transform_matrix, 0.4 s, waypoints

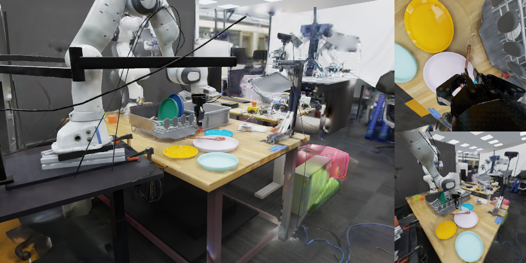R 571 45 111, 2 3 -100, 33 94 3, 23. Camera -220 -1120 476, 53 80 -28, 83 -56 0
matrix: -0.945 0.326 0.022 0.571 0.326 0.945 0.025 0.045 -0.012 0.031 -0.999 0.111; gripper: 0.023

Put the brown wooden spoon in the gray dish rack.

matrix: -0.927 0.376 0.002 0.597 0.375 0.927 -0.005 0.036 -0.004 -0.004 -1.000 0.100; gripper: 0.024
